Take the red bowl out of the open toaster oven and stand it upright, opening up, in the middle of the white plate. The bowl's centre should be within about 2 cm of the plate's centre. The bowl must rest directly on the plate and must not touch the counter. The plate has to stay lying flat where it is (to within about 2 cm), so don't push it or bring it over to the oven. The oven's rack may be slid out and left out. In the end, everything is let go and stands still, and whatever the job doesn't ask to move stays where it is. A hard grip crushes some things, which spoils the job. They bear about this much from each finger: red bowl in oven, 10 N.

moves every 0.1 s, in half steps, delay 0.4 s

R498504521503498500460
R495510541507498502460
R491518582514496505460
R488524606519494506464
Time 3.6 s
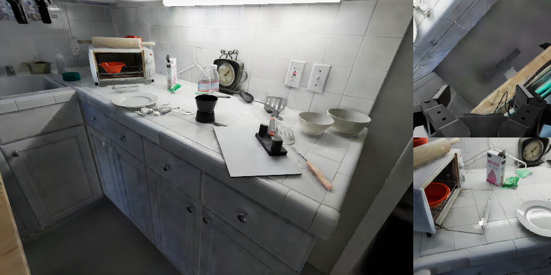C528 R396506393501600502509502400085

R485532631522492506480
R483534635523492508488
R480536641523492508500
R480536641523492508500
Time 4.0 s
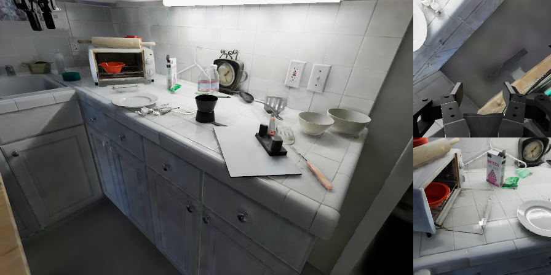C528 R395509405499600509511509401044

R482536640523492508500
R482536637523490508500
R482536640524490509500
R480536641525490507500
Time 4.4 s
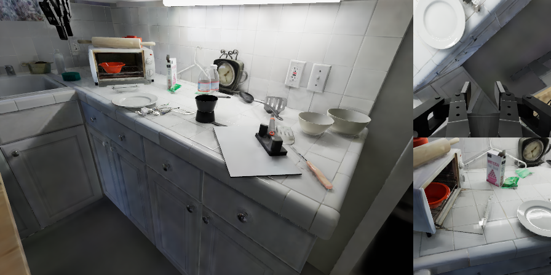C528 R392514430494597524516525404033

R482536640523492508500
R482534640523492508500
R482534640523492508500
R480534641525492507500
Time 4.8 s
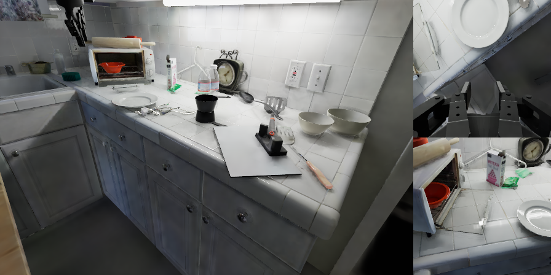C528 R389520456488591539520540411033

R482534640525492507500
R482534640524492509500
R481536639524490509500
R478540638526490508500
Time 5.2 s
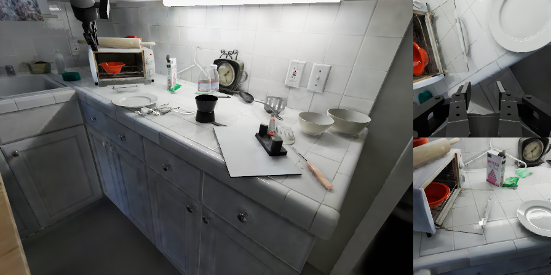C528 R386526482483584551522554419033

R474544636528490507500
R473548635526490508500
R468554625520492507500
R468558618516494505500
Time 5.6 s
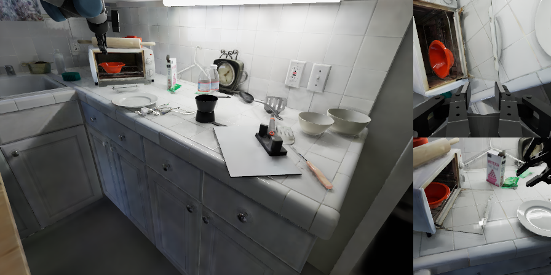C528 R383532507475574563524568430033

R471552589512496503500
R476544565510496503500
R485526531
R492512513
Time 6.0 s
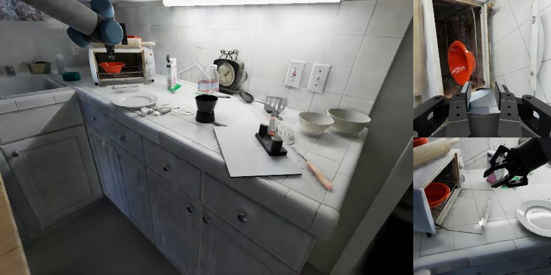C528 R378540531469563572524578442033

R497504500
R497504500
R497504500
R497504500
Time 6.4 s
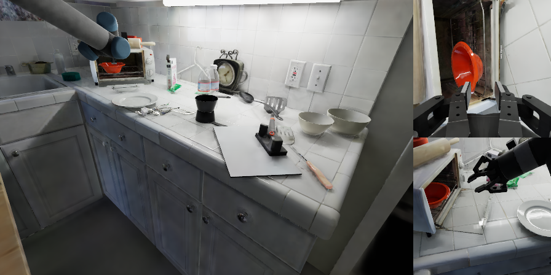C528 R375545539468559574524581446033

R497504500
R499504498
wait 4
R491510514500500500491
R483518530500500500491
R468530554500500500492
R461534566
R456540575
R459540575
R464540566
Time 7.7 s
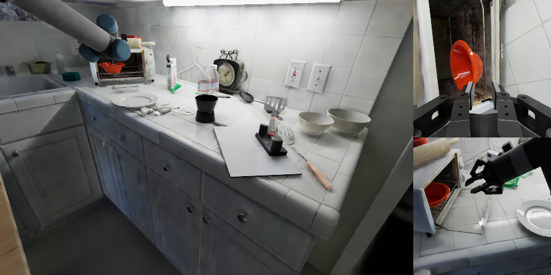C528 R372549543467559574524581446024

R471538559
R480534547
R482530543
R487522532
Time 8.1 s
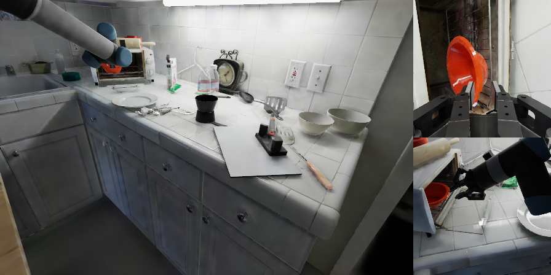C528 R364557558467559574524581446024

R489518528
R495510516
R498506507
hold
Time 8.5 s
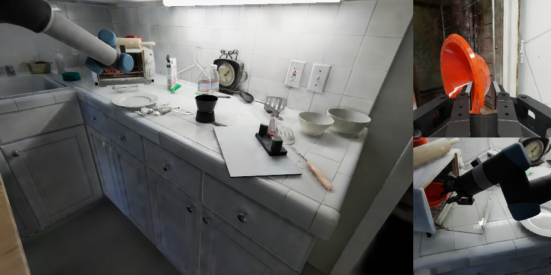C528 R361563564467559573524581446024

hold
hold
hold
R502500499500500500491
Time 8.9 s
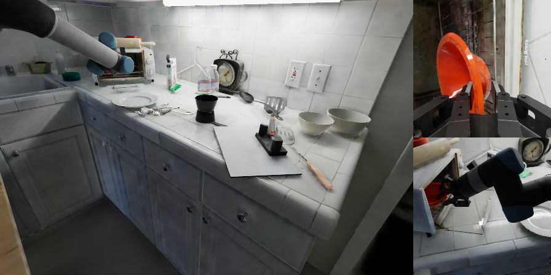C528 R360565566467559574524581446024

R503502498500500500491
R502502499504500502491
R502500499507500502500
R500494500511500504500
R500488500511500504500
R501480502509500506500
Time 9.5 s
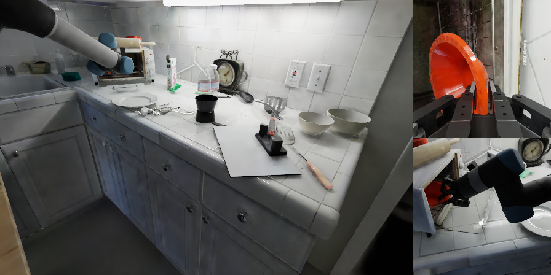C528 R360565566467559574524581446015

R501478502508500504500
R501476502
R500474503
R501482502
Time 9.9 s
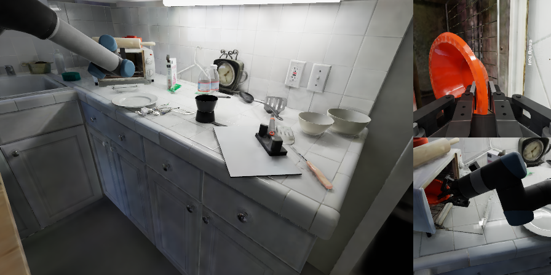C528 R360562566465552578521585452015

R501488502
R501492502
R501492502
R500494500
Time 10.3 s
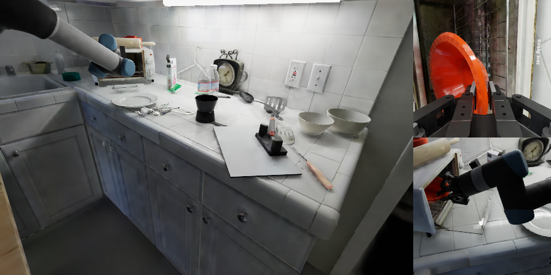C528 R360559566465551579521586453015

hold
hold
hold
hold
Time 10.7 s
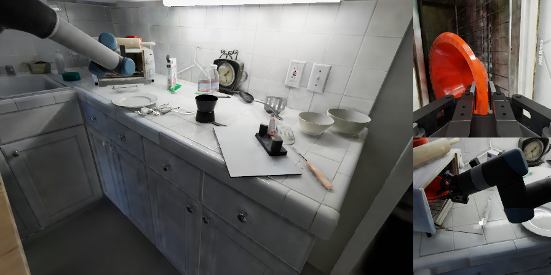C528 R360559566465551579521586454015

R508500484
R516500468497500500500
R532498436
R541498418496500498500
R553498396496500498500
R558498390495500496500
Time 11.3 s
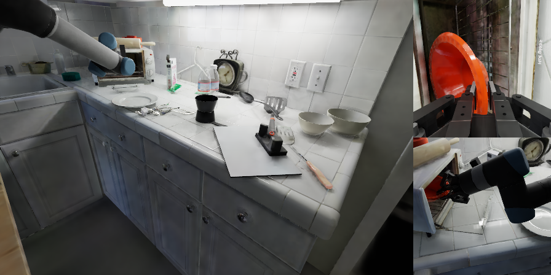C528 R361559564465551579521586453015

R565500383493500498500
R566502384493500498500
R570506386493500498500
R574508388492500496500
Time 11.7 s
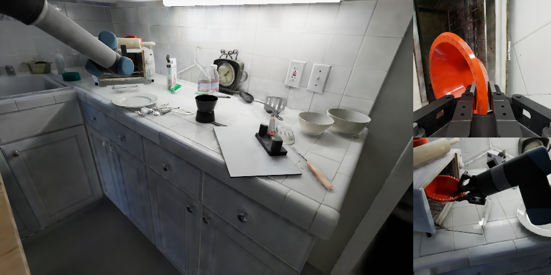C528 R370558547466554577522584451015

R576512391491500494500
R579514392491500494500
R579516395492500496500
R580516393490500497500
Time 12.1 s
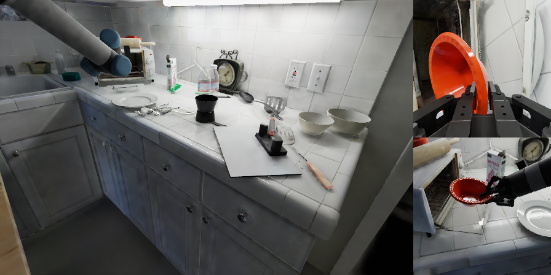C528 R384559524467559574523581446015

R580516393490500497500
R580516393490500497500
R582516395492500496500
R582516395492500496500
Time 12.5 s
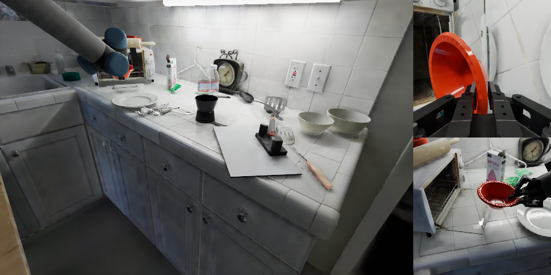C528 R399561504469564571525577442015

R573514404492500496500
R565514413492500496500
R547512436493498498500
R536510451
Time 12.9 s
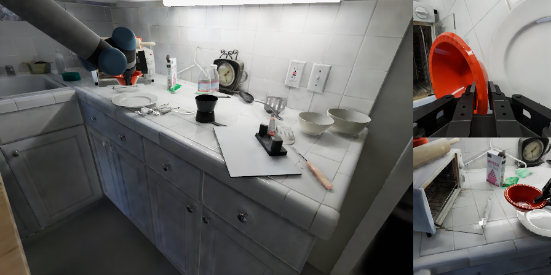C528 R412563488470567568527574438015

R517506475
R507504490
hold
hold
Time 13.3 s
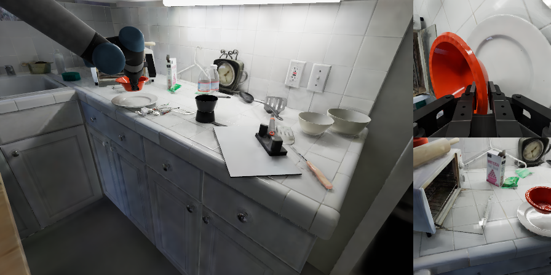C528 R421565475471570565528571436015

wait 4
R500518497
R500536497
R500550497
R502552499
R502544499
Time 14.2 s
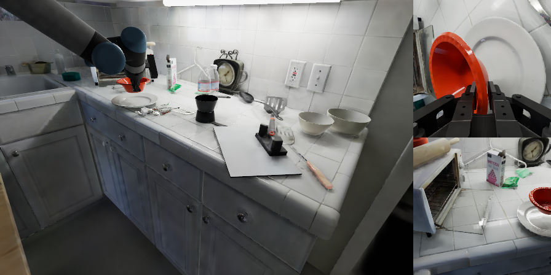C528 R422566474471571565529571436015

R502534499
R500524500
R500520500
R502514499
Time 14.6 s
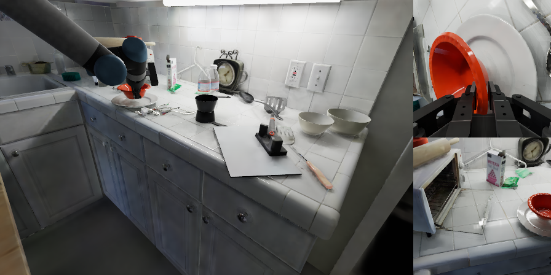C528 R422574473471571565529571436015

R502506499
R500502500
hold
hold
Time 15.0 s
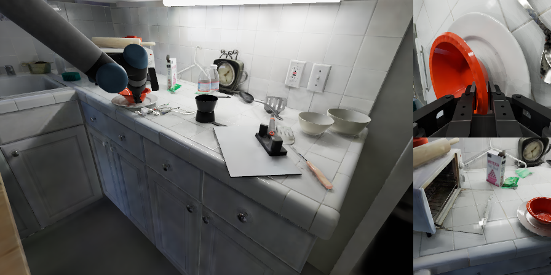C528 R422578473471571565529571436015

hold
R500500500500502500511
R500498500500502500511
R500496497500500500511
R502492496
R508480487
